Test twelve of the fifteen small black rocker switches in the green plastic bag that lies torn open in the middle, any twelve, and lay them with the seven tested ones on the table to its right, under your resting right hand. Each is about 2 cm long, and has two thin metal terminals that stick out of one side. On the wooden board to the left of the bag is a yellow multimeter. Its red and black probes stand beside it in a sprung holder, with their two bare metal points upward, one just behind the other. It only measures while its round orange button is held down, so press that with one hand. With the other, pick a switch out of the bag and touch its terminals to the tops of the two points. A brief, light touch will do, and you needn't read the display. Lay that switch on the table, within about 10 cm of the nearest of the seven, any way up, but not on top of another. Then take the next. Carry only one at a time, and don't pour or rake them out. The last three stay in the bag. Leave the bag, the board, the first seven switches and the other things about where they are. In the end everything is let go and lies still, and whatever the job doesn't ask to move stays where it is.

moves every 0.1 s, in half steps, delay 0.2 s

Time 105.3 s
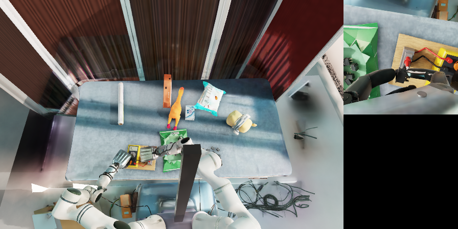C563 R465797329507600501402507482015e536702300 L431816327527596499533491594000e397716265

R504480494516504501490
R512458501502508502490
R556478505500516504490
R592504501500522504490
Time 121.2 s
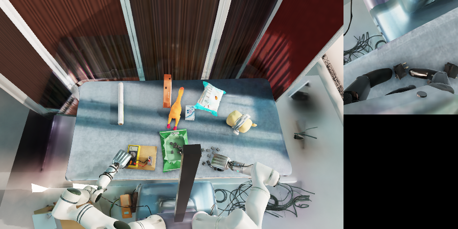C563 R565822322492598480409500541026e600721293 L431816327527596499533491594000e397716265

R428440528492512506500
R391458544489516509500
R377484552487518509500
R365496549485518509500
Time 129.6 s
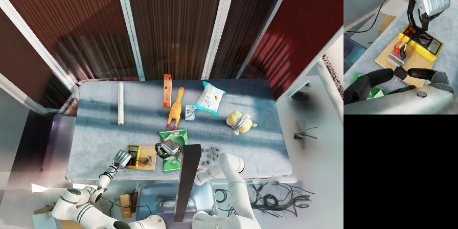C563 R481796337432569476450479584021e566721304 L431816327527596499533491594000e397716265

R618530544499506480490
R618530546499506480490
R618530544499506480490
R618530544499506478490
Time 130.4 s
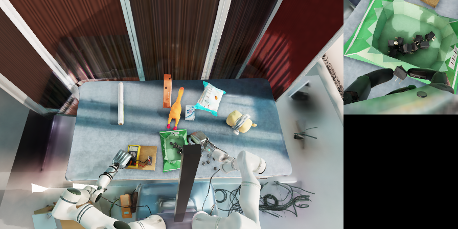C563 R528808356451585480454494589021e584713303 L431816327527596499533491594000e397716265

R581532530499502488490
R567540524501502488490
R534550506498500492490
R514552499
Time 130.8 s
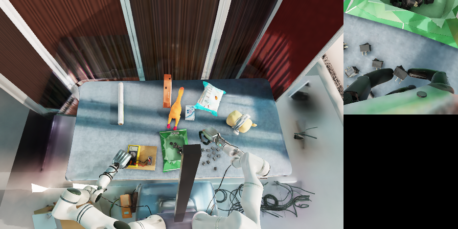C563 R548813364459589481456499590021e588715301 L431816327527596499533491594000e397716265

R498542494
R496530496
R496514498
R498506498
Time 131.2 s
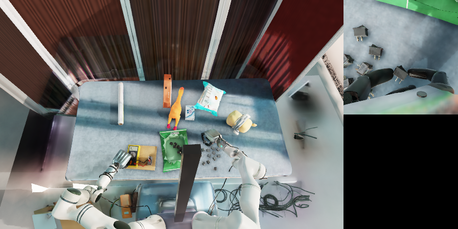C563 R551821364461590481456500590021e587723299 L431816327527596499533491594000e397716265

hold
R496502498
R496502498
R496502498
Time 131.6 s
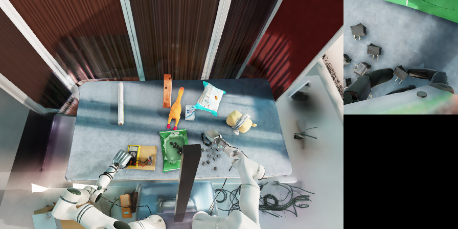C563 R551822364461590481456500590021e586725299 L431816327527596499533491594000e397716265

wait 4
R500500500500500500516
R500500500500500500516
R500478500500500500514
R500456500
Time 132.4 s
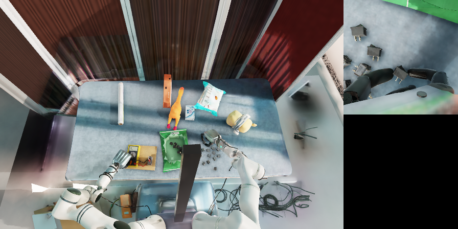C563 R551823364461590480456501590024e586724299 L431816327527596499533491594000e397716265

R468428496498496492500
R437418485493492484500
R393432470487488479500
R382456464487486475500
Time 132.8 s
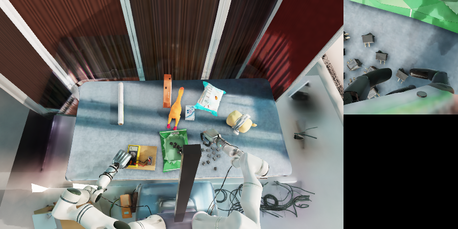C563 R547814361467592477454505589027e585713302 L431816327527596499533491594000e397716265

R378472457485488477500
R394476462487490477500
R416494467489490481500
R433510472491492485500
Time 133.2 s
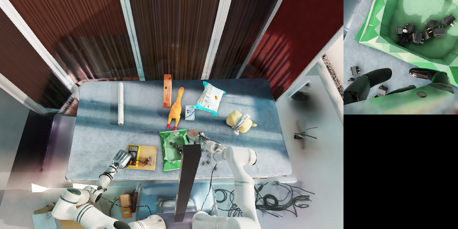C563 R525806354485593467448521583027e566696305 L431816327527596499533491594000e397716265

R469522484494496492500
R486524493
R500516498
R500506498
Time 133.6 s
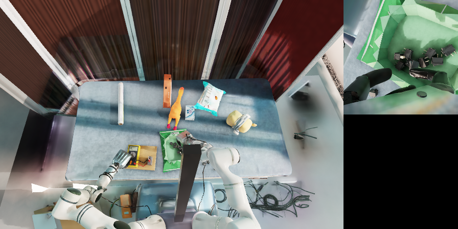C563 R513808350494592462446529579027e551693304 L431816327527596499533491594000e397716265

hold
hold
hold
R500512502
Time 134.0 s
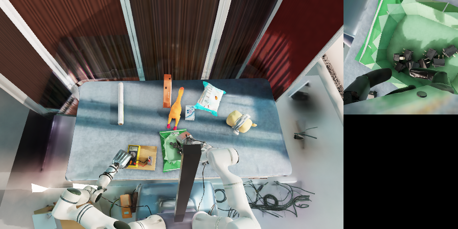C563 R513809350494592461447530579027e550695304 L431816327527596499533491594000e397716265

R500524500
R502530498
R504528498
R502520502
R502514500
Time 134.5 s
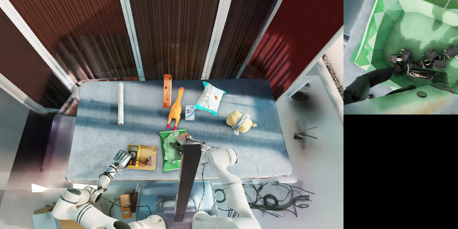C563 R513813350494592462446530579027e550699304 L431816327527596499533491594000e397716265

R502508500
R504506496
R504506494
R504506494
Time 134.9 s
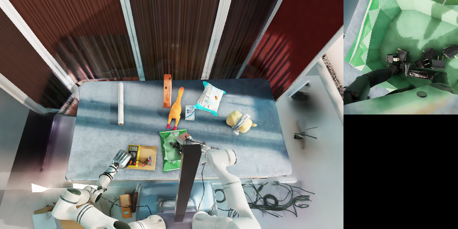C563 R513815351494592462446529579027e550701305 L431816327527596499533491594000e397716265

R504506494
R504504494
R504504496
R504504496
R495506486
R487506475
R478506465
R476504465
R471498472
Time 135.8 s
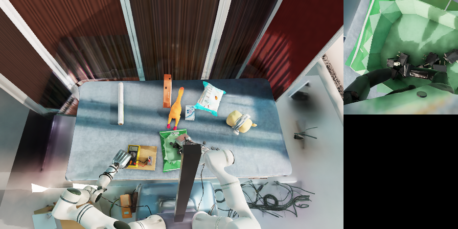C563 R511816348494592462447529579027e547701304 L431816327527596499533491594000e397716265

R471496474
R475496477
R479496481
R488496491
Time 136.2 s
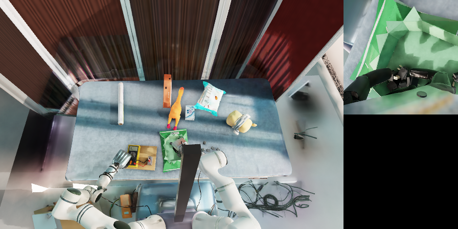C563 R506816341494592461447530579027e540699301 L431816327527596499533491594000e397716265

R494496498
R496484502506498498500
R496474504508496496500
R489476509521488491500
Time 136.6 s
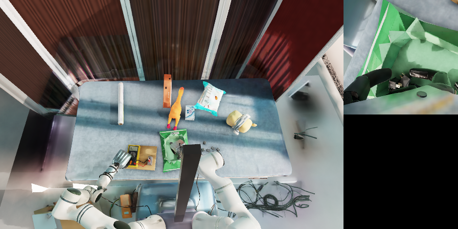C563 R505816339495592462447530579027e536699299 L431816327527596499533491594000e397716265

R487484515531482486500
R484494507527482487500
R486498507523486489500
R488500507516490493500
